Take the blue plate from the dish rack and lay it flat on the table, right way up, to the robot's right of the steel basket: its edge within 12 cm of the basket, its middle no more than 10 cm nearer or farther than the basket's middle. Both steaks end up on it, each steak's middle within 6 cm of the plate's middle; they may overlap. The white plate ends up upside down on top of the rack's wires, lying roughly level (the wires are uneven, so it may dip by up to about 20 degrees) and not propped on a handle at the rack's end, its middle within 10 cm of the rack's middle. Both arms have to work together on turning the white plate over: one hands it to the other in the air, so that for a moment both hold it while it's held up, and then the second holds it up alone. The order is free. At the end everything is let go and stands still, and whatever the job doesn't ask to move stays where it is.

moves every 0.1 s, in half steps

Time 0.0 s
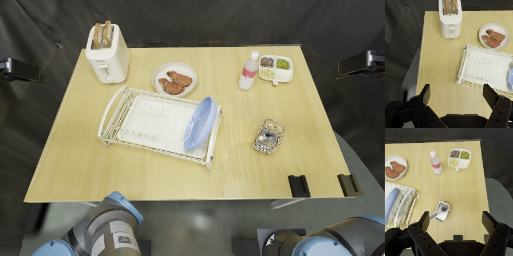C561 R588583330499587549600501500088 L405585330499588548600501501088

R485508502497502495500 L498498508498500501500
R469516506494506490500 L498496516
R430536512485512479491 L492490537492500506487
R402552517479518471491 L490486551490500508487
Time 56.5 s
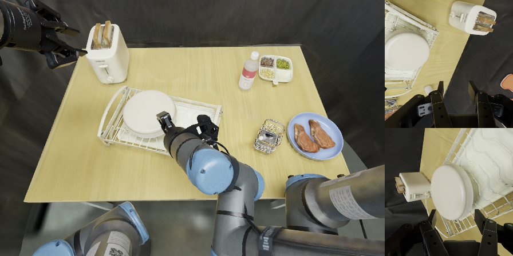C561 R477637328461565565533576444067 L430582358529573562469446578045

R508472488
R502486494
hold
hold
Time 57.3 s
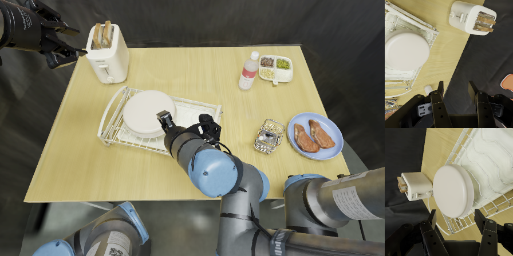C561 R478634327461565565533576444067 L430582358529573562469446578045

hold
hold
hold
hold
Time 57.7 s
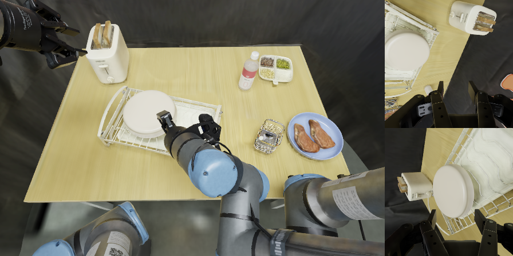C561 R478634327461565565533576444067 L430582358529573562469446578045

hold
hold
hold
hold
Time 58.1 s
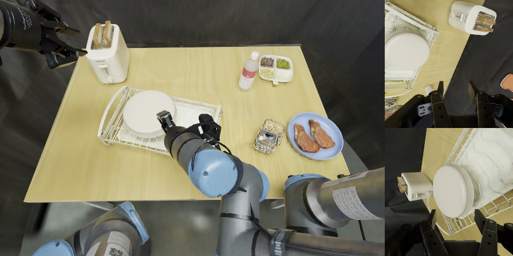C561 R478634327461565565533576444067 L430582358529573562469446578045

done
